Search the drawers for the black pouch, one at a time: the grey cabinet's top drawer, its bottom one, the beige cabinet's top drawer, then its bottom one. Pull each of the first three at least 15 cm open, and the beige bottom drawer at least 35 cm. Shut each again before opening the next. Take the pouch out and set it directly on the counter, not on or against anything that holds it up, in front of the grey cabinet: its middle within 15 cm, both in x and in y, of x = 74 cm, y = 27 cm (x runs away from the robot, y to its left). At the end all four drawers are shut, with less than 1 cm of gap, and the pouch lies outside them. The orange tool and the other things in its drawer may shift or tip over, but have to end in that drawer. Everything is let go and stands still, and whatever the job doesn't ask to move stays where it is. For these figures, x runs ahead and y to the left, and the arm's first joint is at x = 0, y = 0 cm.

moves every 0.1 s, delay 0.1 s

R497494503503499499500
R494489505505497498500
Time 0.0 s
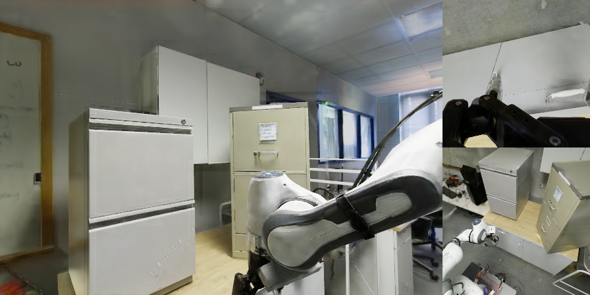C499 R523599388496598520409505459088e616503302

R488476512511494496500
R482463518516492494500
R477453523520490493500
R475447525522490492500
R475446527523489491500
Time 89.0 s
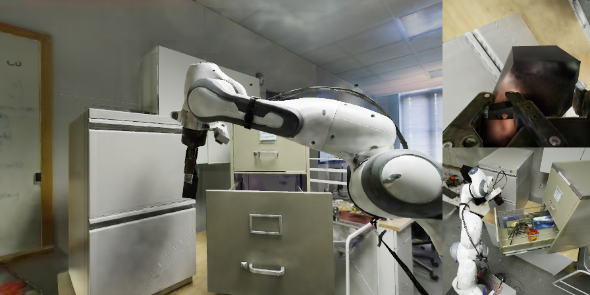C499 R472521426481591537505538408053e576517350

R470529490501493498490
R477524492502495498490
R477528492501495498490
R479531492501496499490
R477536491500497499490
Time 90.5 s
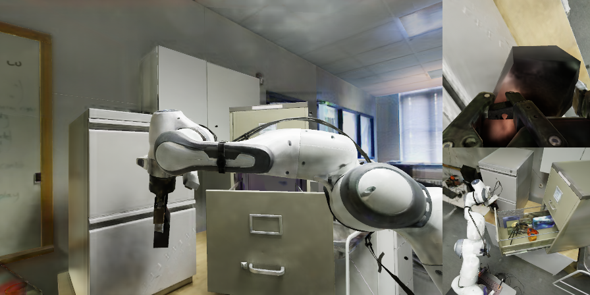C499 R451556416484595528517530406053e568524354

R487536495498501499490
R485541493498501499490
R488532495
R488534496499501500490
R488535496499501499490
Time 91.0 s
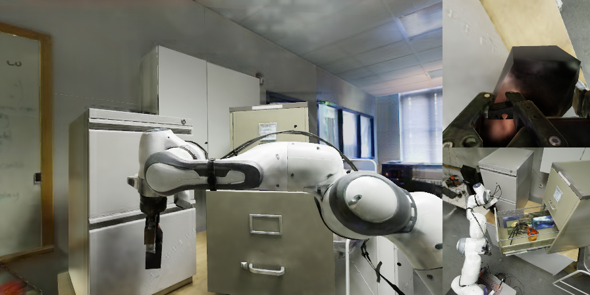C499 R446570413487596523518525405053e565528356

R486540495498501499490
R489531496
R487533496499502500490
R486534496498502500490
R484538495498502499490
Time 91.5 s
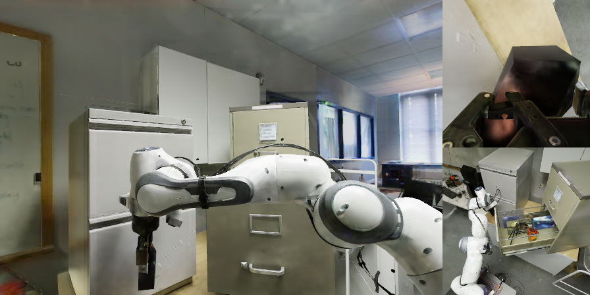C499 R442582411489597520519522404053e561532358

R487529497
R485532499499501500490
R485534500499501501490
R485537501499501501490
R486542503
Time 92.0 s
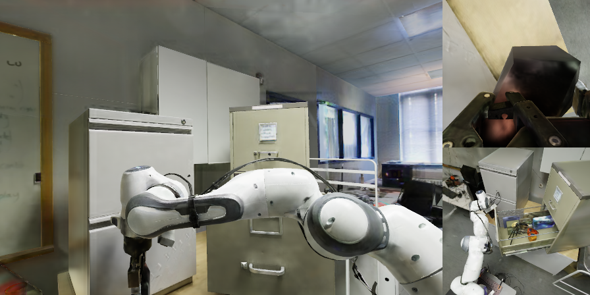C499 R437597408492598516520517404053e556539359

R487544505499502501490e488517500
R489539506e490514500
R491535505
R492531504
R495523503499502502490
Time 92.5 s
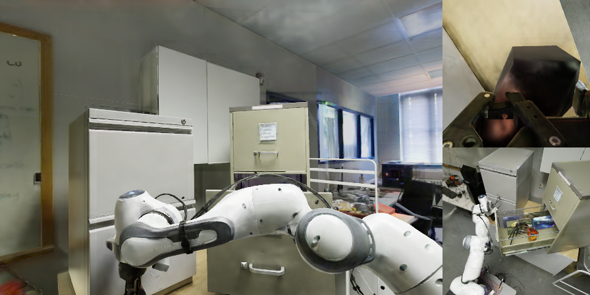C499 R434614409494599516520517403053e552545360

R497517503
R498511502
R498507502
R499504501
R499503501
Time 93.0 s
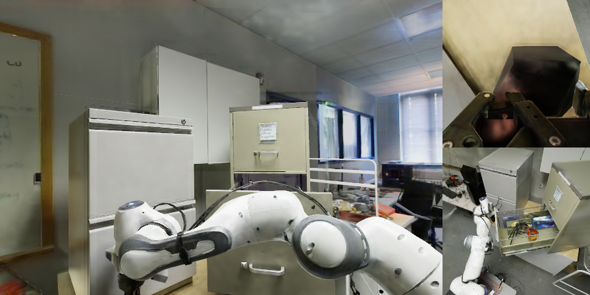C499 R433621409493599515520516403053e551548361

R500503501
R500503501
R500503501
R500503501
R500503501
R501503501
R502503500
R503503499
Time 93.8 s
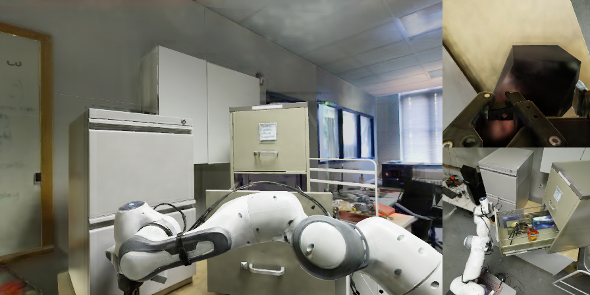C499 R432621410492599515518517403053e551548361

R504503499
R504502499500500500516
R504501499500500500516
R504499499500500499536
R505495499500500499528
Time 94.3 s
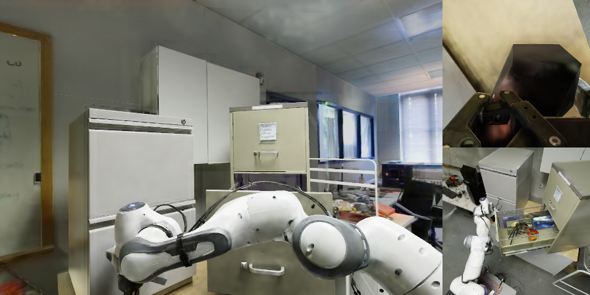C499 R432622410491598516518517403064e551548361

R504483497500500500519
R504473495500500500511
R508455490
R511441486500499499500
R518431480501498497500
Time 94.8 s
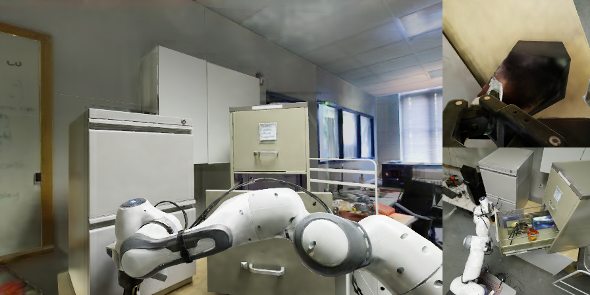C499 R432617410490598517517518403088e552546360

R524426475503497496500
R529427472505495496500
R534430469506494495500
R535441472505494495500
R535451475505494495500
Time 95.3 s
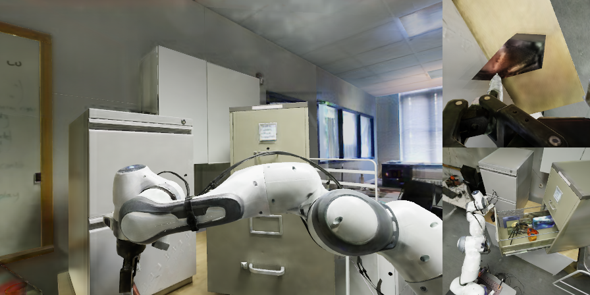C499 R436591403490597522520524405088e558533354

R528469484503495495500
R522484490501496496500
R516494494500497496500
R512499496499497497500
R509498496499497497500
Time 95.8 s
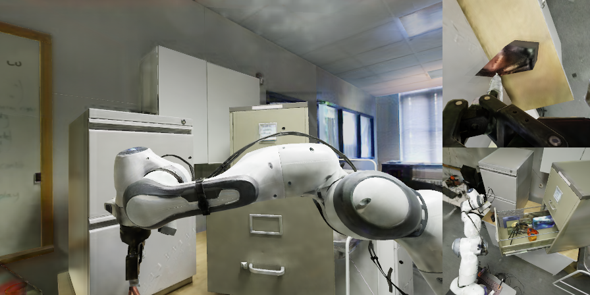C499 R442582399491596526522528407088e563525350

R508495496499497498500
R507494496499498498500
R506494497
R504496498
R501499499
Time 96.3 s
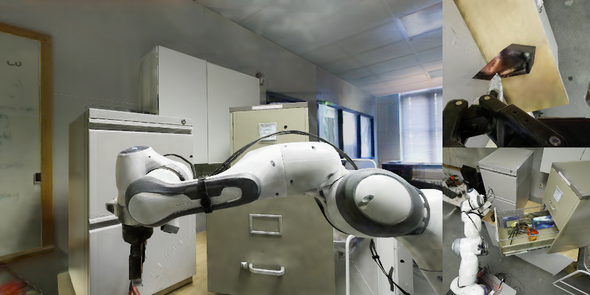C499 R444581398493596525525526407088e564525350

hold
R499502500
hold
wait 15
R504493501502501501494
R510488502505503500494
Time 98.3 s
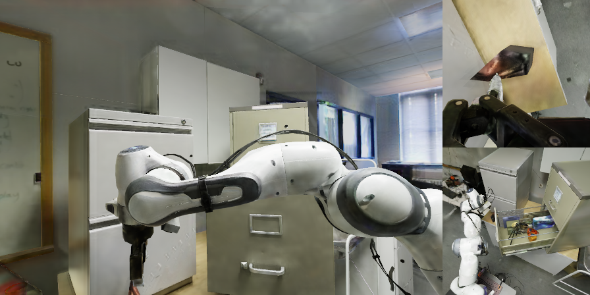C499 R444581398493597525525526407088e565524350

R525475503510506500478
R539463504516509499484
R554453505521512498467
R565447505525514497476
R574447504526515496469
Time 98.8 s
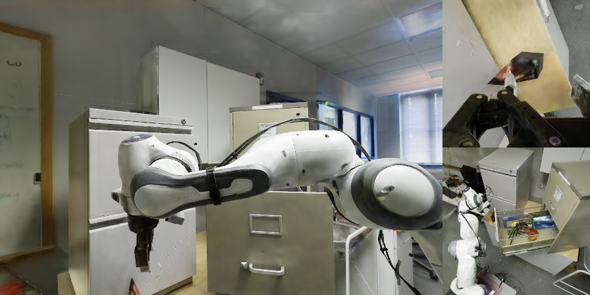C499 R450571399494593535517536408059e570519345

R578450503526515495479
R581455501525515495476
R582458500525515496485
R577466498522513497479
R571472497519511497486
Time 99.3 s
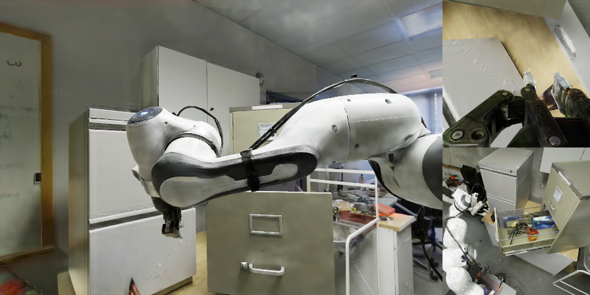C499 R470554399504582557504556418027e583508332

R566477497517510497495
R550486499513507497500
R548488498513507498495
R550488497513507498495
R555486496513508498500
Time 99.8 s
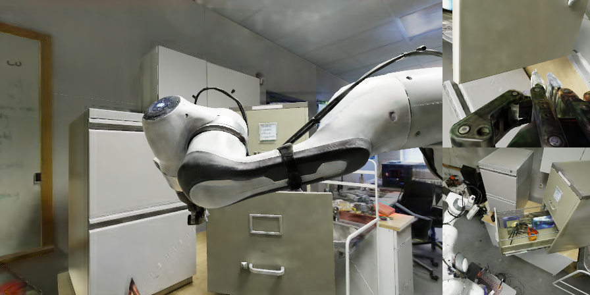C499 R489544398512572568496569428009e596503319

R545488497511506498500
R547487495512506498500
R549486495512506498500
R555485494513507498500
R544489496511506498500
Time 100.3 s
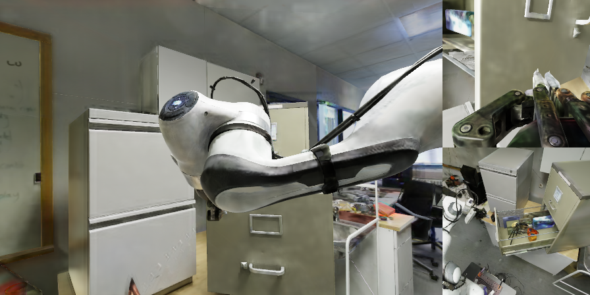C499 R502538396518565573491575435007e604502310

R547488499511506498493
R549488503511506498493
R540492505510505498495
R534494513508504498500
R527497521507502498500
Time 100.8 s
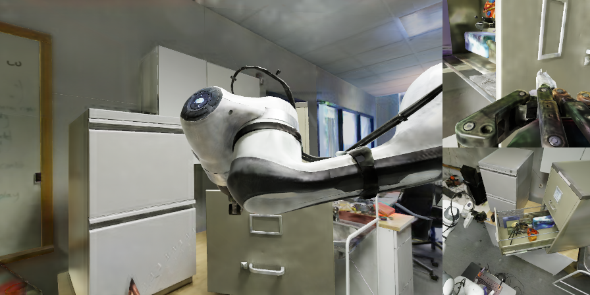C499 R514534395523560577488580441000e611503302

R520500525506501498500
R515501526505500498500
R511502524504500498500
R509501522504499498500
R507501521503498498500
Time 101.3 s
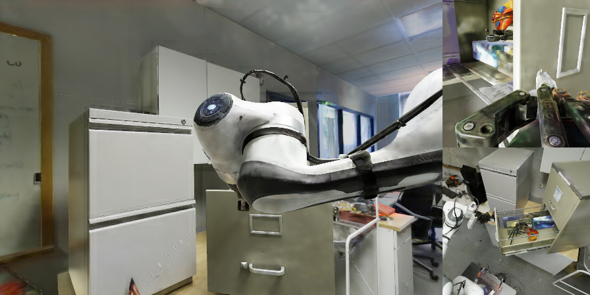C499 R521533402525557578485582444000e613503301

R507501521503498497500
R507502525503498497500
R509502531503498497500
R512502543504498497500
R514501553505498496500
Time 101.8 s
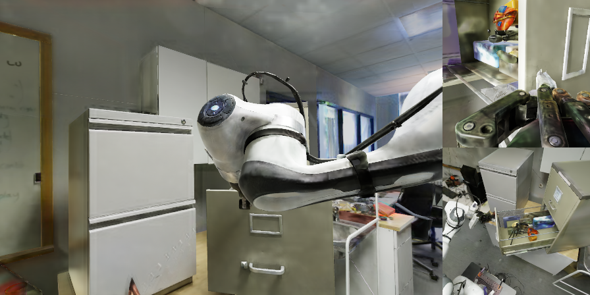C499 R522533405525557578485582445000e613503301

R516501563506499496500
R518501570507499495500
R518501570507499495500
R518501571507499495500
R517501569506499495500
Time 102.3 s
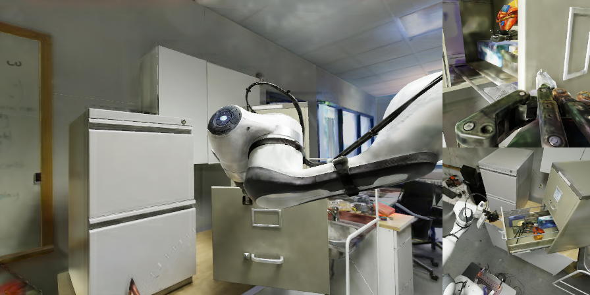C499 R525533420525554580485584448000e611502305

R516501565506499495500
R516501564505499495500
R516501565505500495500
R516501564505500495500
R516501566505500495500
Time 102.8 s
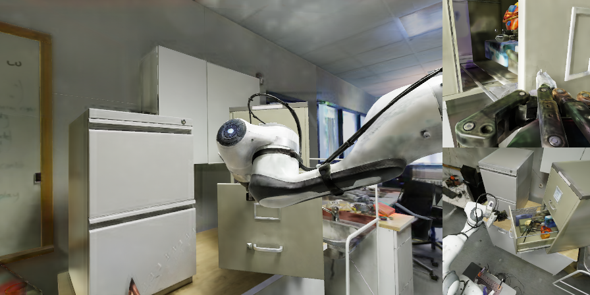C499 R529533438526550583487587452000e608502311

R516501567505500496500
R516501566504500496500
R516501567505500497500
R516501567505500496500
R516501565505499496500
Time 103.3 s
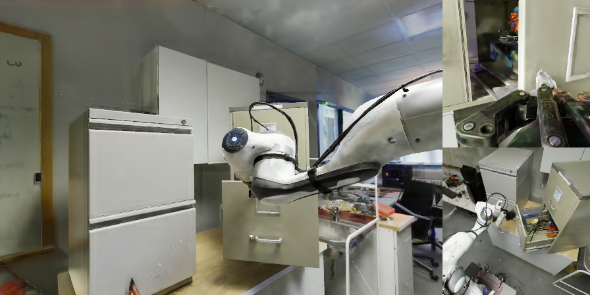C499 R533533453527546584488589455000e605502318

R516501566505500497500
R516501567505500497500
R515501565505500497500
R515501566505500497500
R516501567505500497500
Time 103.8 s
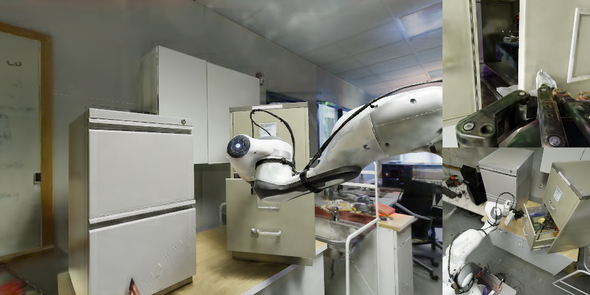C499 R538533472528542586490591459000e601503329

R515501566505500498500
R515501567505499498500
R515501567505499498500
R515501566505499497500
R515501566505499497500
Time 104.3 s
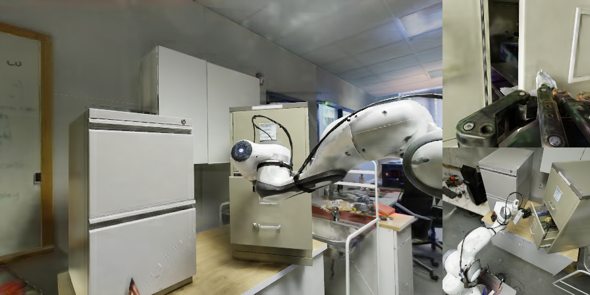C499 R542533489529538588490592463000e598506340

R515501567505499497500
R515501566505499497500
R514501562505499497500
R512501556504499496500
R510501548504499496500
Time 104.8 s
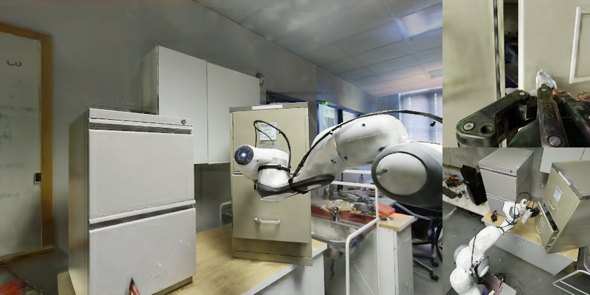C499 R545533506530535589490594467000e595511352

R509501541503499496500
R508501536502498497500
R507501531502498497500
R506501528502497497500
R505501527501497497500
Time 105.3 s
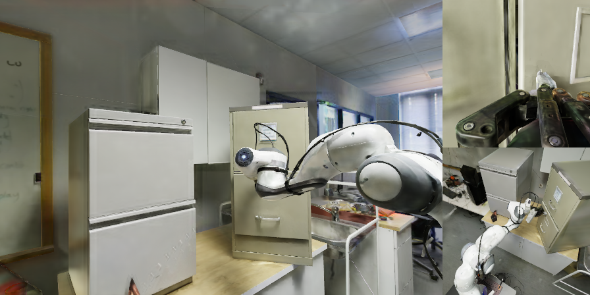C499 R548532515531533589490594469000e593515359

R505501525501497497500
R505501525501498497500
R505502524501498498500
R504502522501497498500
R504502520501497498500
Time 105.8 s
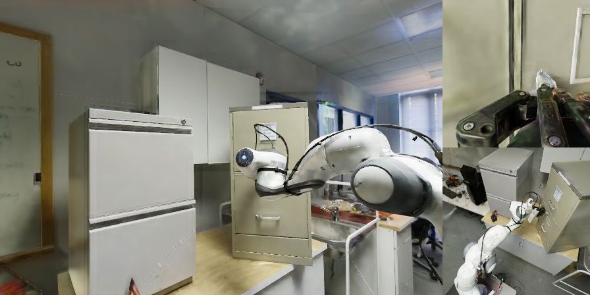C499 R548532518532532589491595469000e592517361

R504502520501497498500
R504502520501497498500
R504502520501497498500
R504502520501497498500
R504502520501497498500
R504502520501498499500
R504502520501498499500
R500502505501498499500
R497502490501498498500
R496502488501498498500
R493498475501498498540
R492495465501498499540
R492493459501498499540
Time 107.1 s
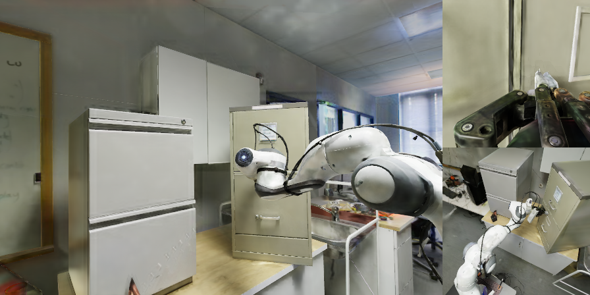C499 R547532517531532589492595469008e593516360

R496495465501499498532
R497486461501500498540
R497478457501500498540
R498482464500500498540
R500491472500500498540
